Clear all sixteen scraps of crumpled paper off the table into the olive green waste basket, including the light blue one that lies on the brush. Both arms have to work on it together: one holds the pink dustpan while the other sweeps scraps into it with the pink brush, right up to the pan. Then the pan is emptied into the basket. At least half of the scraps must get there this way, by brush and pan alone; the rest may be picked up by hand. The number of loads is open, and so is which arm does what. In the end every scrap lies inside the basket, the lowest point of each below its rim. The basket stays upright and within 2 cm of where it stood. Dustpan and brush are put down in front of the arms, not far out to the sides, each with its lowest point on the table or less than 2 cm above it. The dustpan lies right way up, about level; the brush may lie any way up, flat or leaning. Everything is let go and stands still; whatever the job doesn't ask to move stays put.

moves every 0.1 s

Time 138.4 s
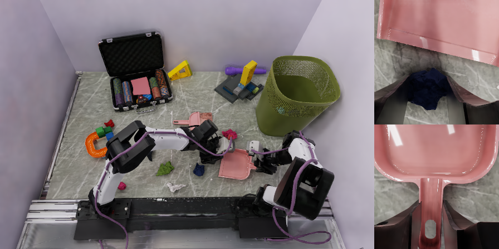C558 R578732338445582513523500597026 L537738351567574498497500400045

L494469501
L491454501
L489440502
L492443503503500496490
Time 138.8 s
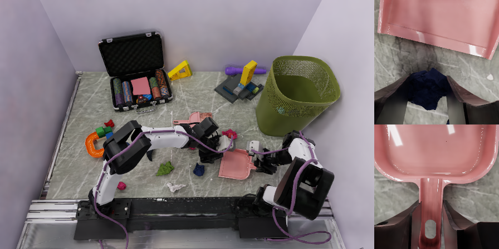C558 R578732338445582513523500597026 L535734350564576496497497400045

L495456503503500496490
L496475502502501497490
L495488502
L496489502
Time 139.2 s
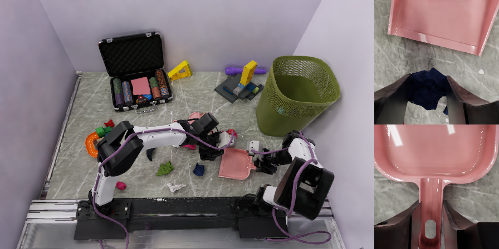C558 R578732338445582513523500597026 L535726350566575497497499400045

L498488504502501498490
L499488504502500497490
L499487504502500497490
L501488503502500497490
